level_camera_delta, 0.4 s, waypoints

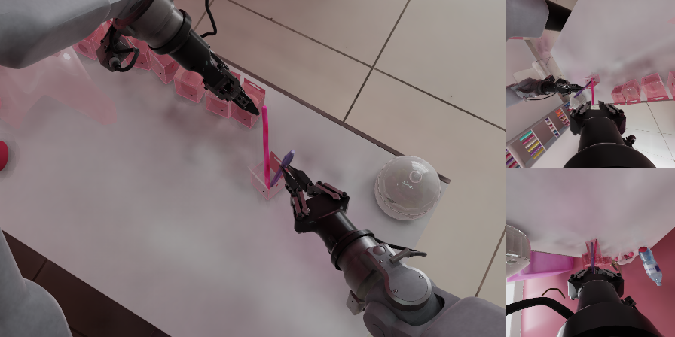R 51 1020 335, -49 38 79, -87 -18 -46, 8. L -3 965 417, 60 75 -28, -36 57 74, 24. Camera 1112, 0 95 31, 100 0 0

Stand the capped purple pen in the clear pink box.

R500500500500500500492 L519522489501500500495
